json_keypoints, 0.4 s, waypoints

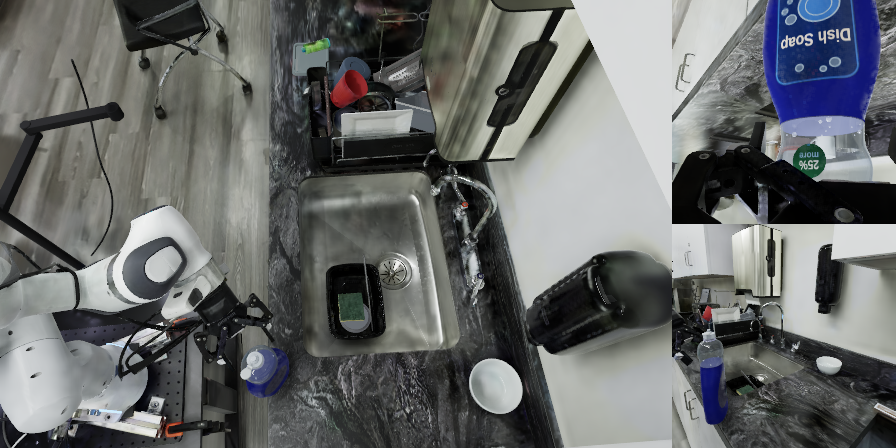R 363 -15 193, 40 -66 -64, 86 51 1, 88. Camera 515 -189 1085, 5 45 -89, 99 -12 -1
{"arm": {"points": [315.0, 63.6, 269.9, 316.6, -42.8, 192.5, 409.2, 12.4, 193.7]}}

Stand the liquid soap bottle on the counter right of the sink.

{"arm": {"points": [332.1, 36.5, 262.4, 331.3, -69.9, 185.1, 424.6, -15.8, 184.9]}}
